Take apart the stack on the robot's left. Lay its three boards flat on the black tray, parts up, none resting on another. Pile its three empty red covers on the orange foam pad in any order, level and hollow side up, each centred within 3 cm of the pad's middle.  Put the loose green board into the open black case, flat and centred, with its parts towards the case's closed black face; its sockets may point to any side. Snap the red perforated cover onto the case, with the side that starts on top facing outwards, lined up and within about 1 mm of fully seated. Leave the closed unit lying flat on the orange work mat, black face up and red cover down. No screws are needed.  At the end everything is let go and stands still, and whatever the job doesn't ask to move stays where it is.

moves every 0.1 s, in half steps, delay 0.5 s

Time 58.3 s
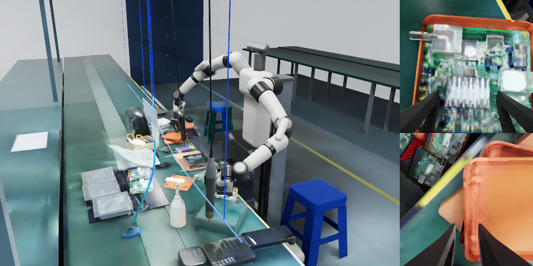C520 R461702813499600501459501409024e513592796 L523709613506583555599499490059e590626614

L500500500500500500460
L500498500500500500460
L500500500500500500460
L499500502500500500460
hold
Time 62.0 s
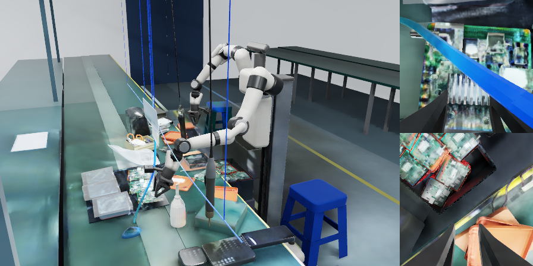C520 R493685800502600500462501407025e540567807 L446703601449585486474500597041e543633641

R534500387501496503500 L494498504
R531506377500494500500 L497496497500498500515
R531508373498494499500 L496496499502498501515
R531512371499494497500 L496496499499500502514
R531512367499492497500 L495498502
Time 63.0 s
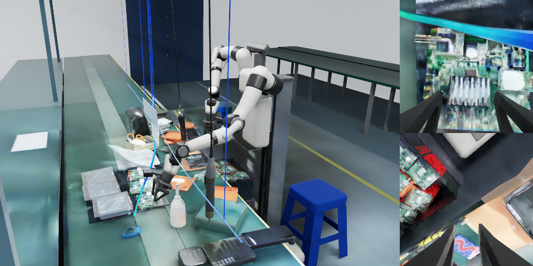C520 R514684740498600502468501405025e530572802 L444708604449585486473500596054e539632644

R530510364498492499500 L600472476502544501500
R531510367498492499500 L632490462501554498500
R530508364498494499500 L641494455499558497500
R530508364498494499500 L634484463499562502500
R530508364499494497500 L630482468501562503500
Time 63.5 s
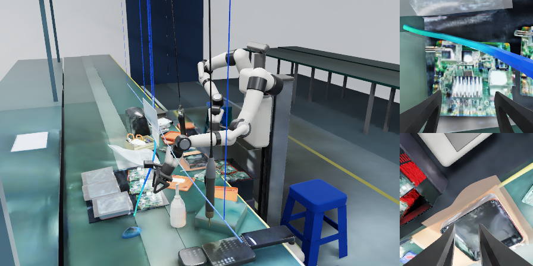C520 R519687707499600502474501403025e506591781 L445696604445583490480499598054e549635638

R528510368499494497500 L632484469502562501500
R529510372498494499500 L634484469500562500500
R528516380498494499500 L630484476500560500500e570444483
R523522383 L626490481503558499500e550456490
R512528400 L609500486503550497500
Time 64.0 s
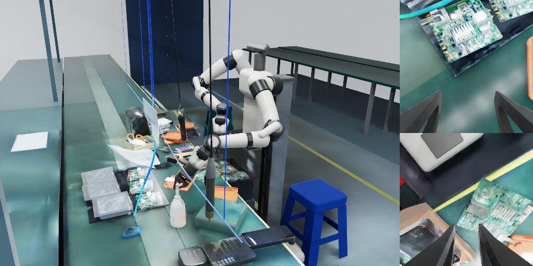C520 R524690673498600502479501402025e499608752 L473689599443580520531498595054e581629617

R508530413 L595504485502540494500
R505522438 L563498491503526499500
R505514455 L542496490503518499500
R505506474 L525502496501510496500
R502500488 L509504499
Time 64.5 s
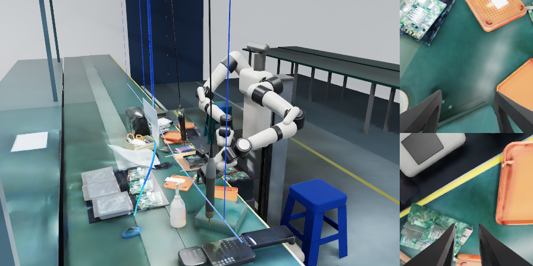C520 R527696641498600502482502402025e507617725 L505681591460577550578501562054e600614610

R498500495
R497500497
R497500497 L503500503
R497500497 L503502503
hold
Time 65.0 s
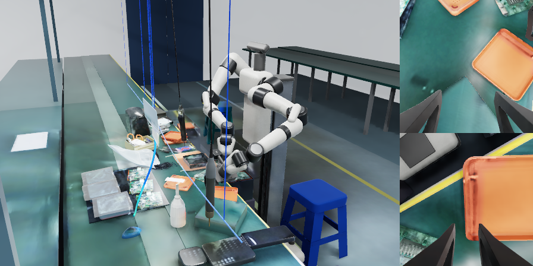C520 R528700633499600502482502402025e513620715 L514680590467576556586500551054e602611609

hold
hold
R501510503500498500500
R502522505
R506536508500496500500
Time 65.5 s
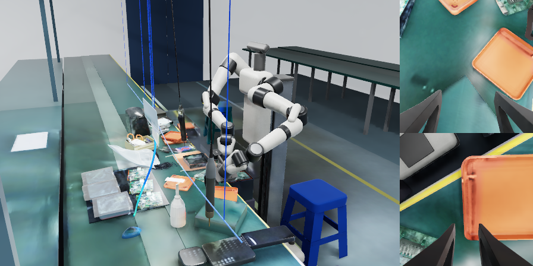C520 R528700632499600502482502402025e513620715 L514680590467576556586500551054e602611609

R507542509
R508538507
R506528502
R504518499
R506514500
R504508499
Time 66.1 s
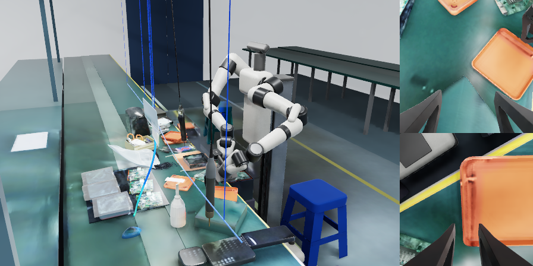C520 R528704632499600501483500401025e514622716 L514680590467576556586500551054e602611609

R504504499
R504500499502498501475
R504502501502498501475
R504502501500498500488
R503502503
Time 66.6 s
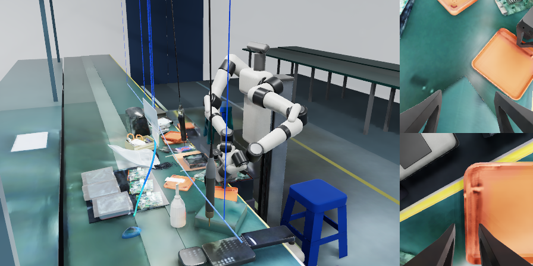C520 R528710633499600501483501401025e516625715 L514680590467576556586500551054e602611609

hold
R501502503
hold
hold
R499488502
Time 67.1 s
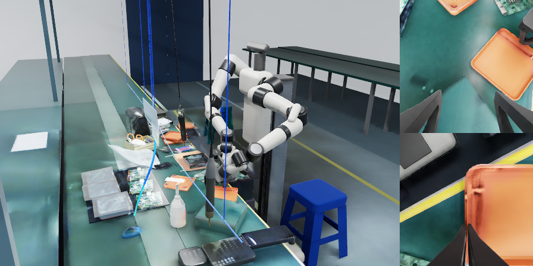C520 R528710633499600501484501401002e516624715 L514680590467576556586500551054e602611609

R499474502
R497448501
R490434505
R481446506502506501498
R480462508504506501498
R483484511504506501498
R485494505
R485502505503506499498
R485502505503506499498
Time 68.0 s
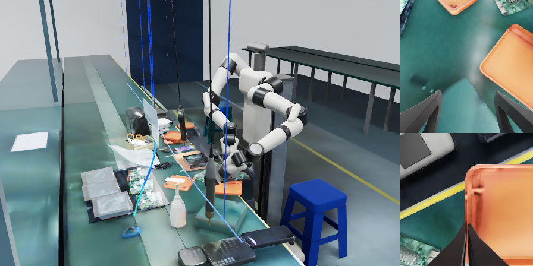C520 R532697631499600498488498401002e513621715 L514680590467576556586500551054e602611609

R487502506
R487502506
R490502505
R492500504
R495500502
hold
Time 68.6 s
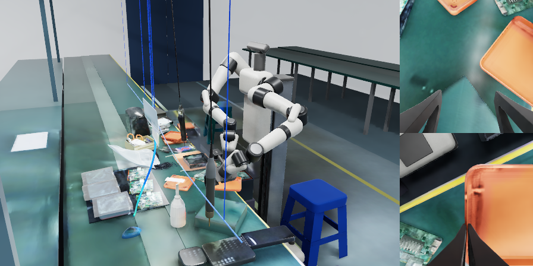C520 R531695631499600500488500401002e512618716 L514680590467576556586500551054e602611609

hold
hold
R500500513
R499498527
R497498556500504500498
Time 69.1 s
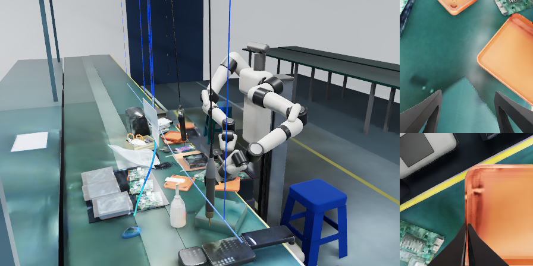C520 R530695632499600500486500401002e511618717 L514680590467576556586500551054e602611609

R492500576
R489504607501504503498
R485502626501508503498
R484500639502508501498
R481498642502510501498
R482498646502510501498
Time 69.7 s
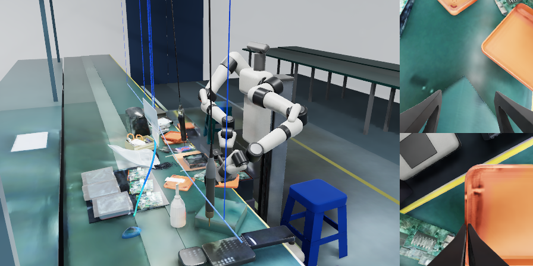C520 R530693641500600500484500401002e507617725 L514680590467576556586500551054e602611609

R484498647500508500498
R482498644499508502498
R482496644501510503498
R486492641501508503498
R486490641499506502498
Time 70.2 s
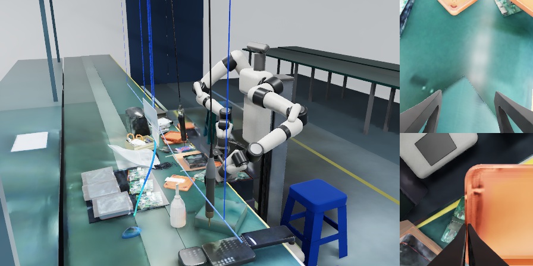C520 R528692671500600501478501403002e501611748 L514680590467576556586500551054e602611609

R486492641499508502498
R486492641499510502498
R488490640500508500498
R486490640500508500498
R482490640499510502498
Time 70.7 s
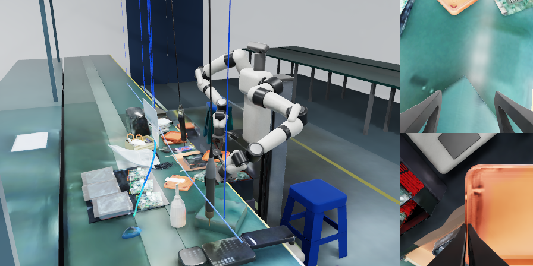C520 R525691707500600501470501405002e505596779 L514680590467576556586500551054e602611609

R480494644501510503498
R479494637501510503498 L500502513497506501491
R477496630499510502498 L499506525493510502491
R470498632499512502498 L497514550485522501494
R462500635500514500498 L494516564478530503500
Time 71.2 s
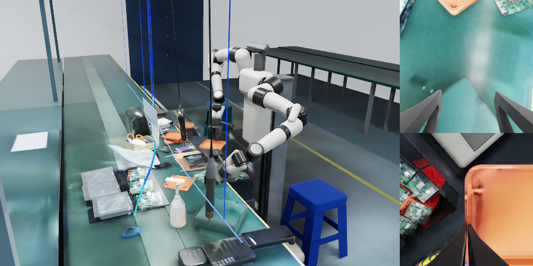C520 R522690742501600501464501407002e528575801 L514680590467576556586500551054e602611609

R450502629500514500498 L493520591471542503500
R447504623498516499498 L496528605468548501500
R444510609499514497498 L497532616466552501500
R440514597499512496498 L489530615464548504500
R420516556497504497498 L481520619466550507500
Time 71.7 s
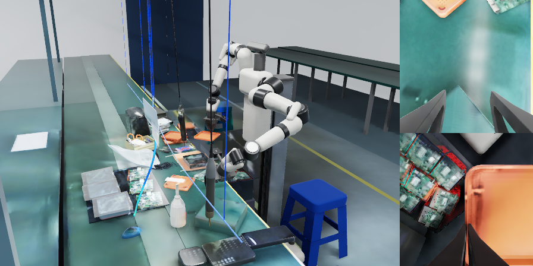C520 R515689777500600501454501411002e549565808 L514682598473580554591503541046e602609609

R409516529495502496498 L473512618466552507500
R398518500495498496498e423548489 L472512613468550508500
R393520485497496497498e426554488 L470510613469548508500
R420526480498494493498 L473508592472542507500
R445530487500496489498 L475504580478534507500e455534520
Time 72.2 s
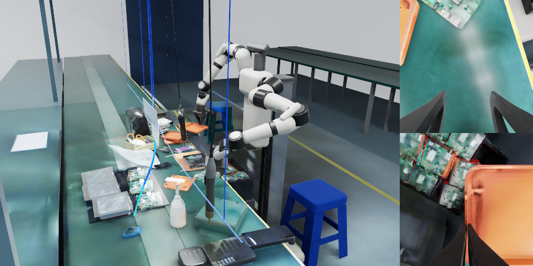C520 R497689810498600504440502420002e544567808 L515691627494594535599508494046e602612610

R455522478496496492498 L479500552485524507500e458504504
R461516471495496496498 L482496527488516504500
R487514476495496496498 L483496500490506503500
R504514484498496495498 L492500499e488494498
R508512484498496495498 L499502497e494490494
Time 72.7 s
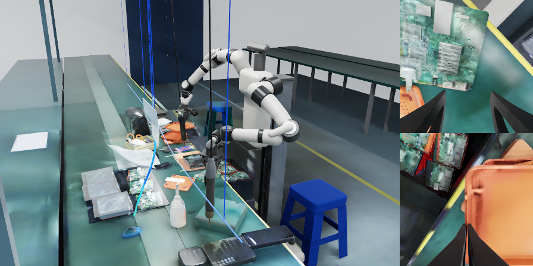C520 R470690814497600503439501421002e527576805 L513698656502600509587502450046e597631618

R504510482 L494502492
R504510482 L494502492
R504510482 L494502494
R505508487
R502504494 L497500497
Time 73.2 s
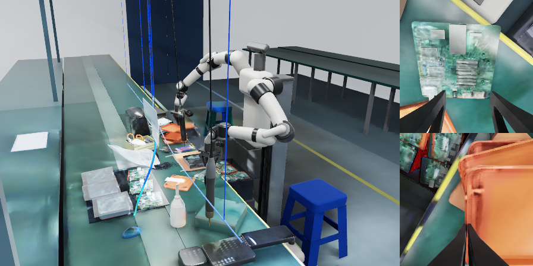C520 R464691813498600502439501421002e522581802 L512698663501600502580500441046e592632619

R503502497
hold
hold
hold
R501512498 L500514500
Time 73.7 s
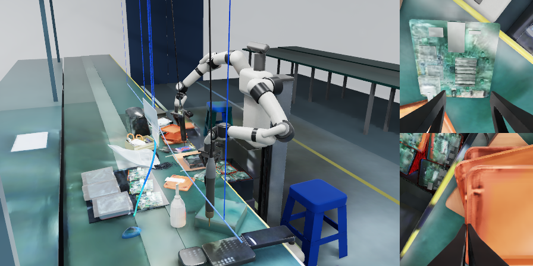C520 R464692811499600501440500420002e521581802 L511698662501600502581500441046e591632618

R501522498 L499526502
R501530498 L501544504500502500500e487498502
R497528501 L502556511e484500503
R492522504 L498544499500504500500
R493520502 L489528496
R493510502 L496518505
R493502502 L500516506
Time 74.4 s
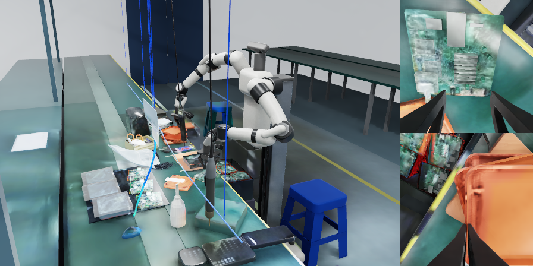C520 R465695810501600501441501420002e520583801 L510702661500600501581500442046e591633619

R492498504501500504524 L500508506
R492498504501500504524 L502504505e494494498
R494498506501500503518 L504502506e495492496
R496498505
L499500496
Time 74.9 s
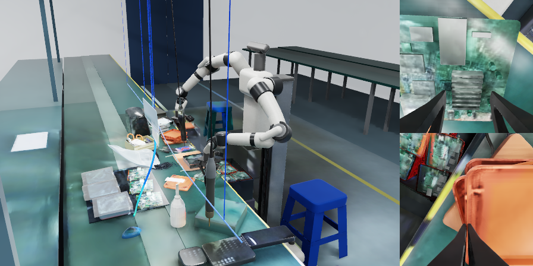C520 R465699810501600501441501420002e518586800 L510711661500600501581501441046e588634620

hold
hold
L502500501500500500460
L502500501500500500460
L499500502500500500469
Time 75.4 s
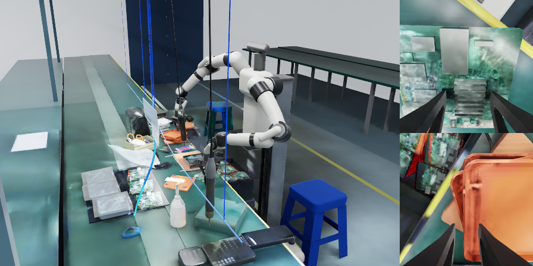C520 R464699810500600501441501420025e518586800 L510712662500600502580501440046e588633620

L499500502500500500473
L499500502500500500473
L500500500500500500473
hold
hold
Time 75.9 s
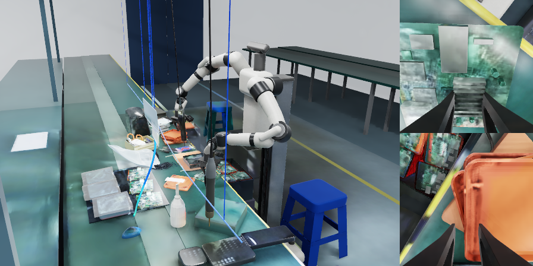C520 R464699811500600501441501420025e518586800 L511712662501600502580501440027e588633620

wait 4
R500486500 L500488500
R500474500 L500476500
R522458499 L507470492500516500490
R541444504 L514472479497530501490
R580446520504504499500 L524482464497550501490
R598450518503506503500 L529490461500562500490e492440474
R611458493502502501500 L535496451500568500490e491444478
R603462479504498501500 L538496441497574501490
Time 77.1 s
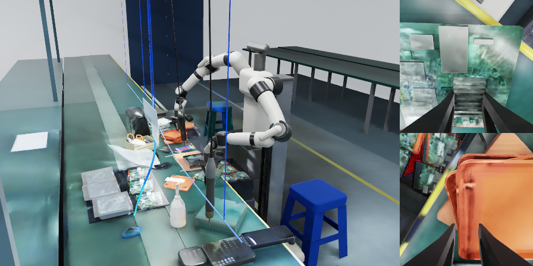C520 R464696807500600499443499418025e522583801 L511709662501600502578501437027e588630618

R583466445501490503500 L536496451498568499490
R573474426501486503500 L529496455498558499490
R562482403501484503500 L520500467499544502490
R556486391501484503500 L520506475500534500490
R540492383499492502500 L516518491501520498490
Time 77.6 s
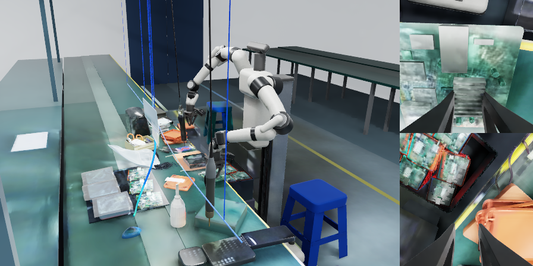C520 R489687804501600500444500417025e537569807 L521707652501600503532502405027e587620613

R525496382 L511524504501510498490
R507502386501510498500 L504522508
R498508380499514497500 L503516503
R486512380499520497500 L502508501
R477514381499526497500
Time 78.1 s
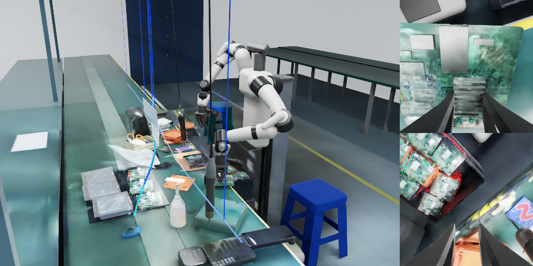C520 R503683780500600500456500410025e548565808 L525708643500600500498500400027e588618612

R466518375499530497500 L504500501501500498519
R467522373498534495500 L504500501501500498519
R465524373498536495500 L503500499501500498517
R465524379500538494500
R468524380500538494500 L500490500
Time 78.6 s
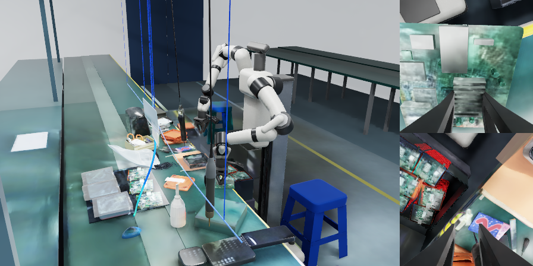C520 R500684754497600502443500418025e535570805 L525711644500600501496501400027e588621613

R469522379498536495500 L501478503
R478522396498530493500 L501458498
R484518414500524494500 L496438494
R494514440500516494500 L496434494
R499508455499510496500e489536464 L498434495
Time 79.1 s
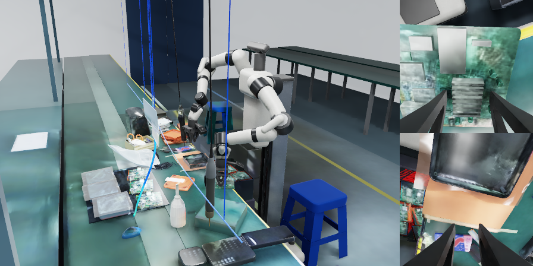C520 R486688724497600502418498443025e511588791 L526711644501600501496501400044e588620613

R507506481501506496500 L499450496
R506504494 L498464495
R506502500 L497482497
R504500499 L497492501
R504500499
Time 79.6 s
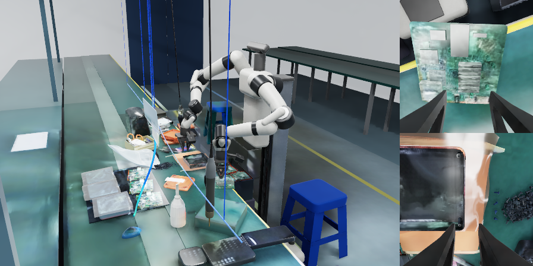C520 R478691703499600501407499463025e501603774 L526700644502600502496502400044e588613611

R507500498
R504500499
hold
hold
hold
